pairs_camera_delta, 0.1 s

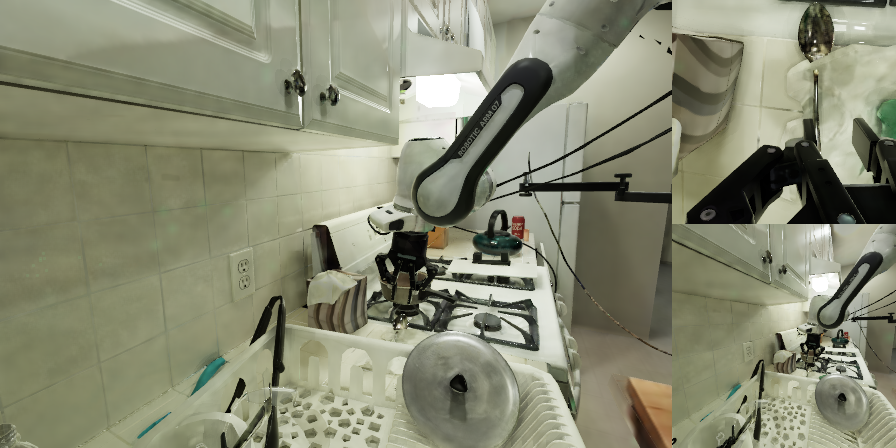R 147 161 733, -5 94 34, 92 18 -36, 33. Camera 401, -2 -99 -17

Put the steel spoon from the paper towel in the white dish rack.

position x=-4 y=+41 z=+17 rotation rx=-0.4 ry=-0.3 rz=-0.1 grip=-8
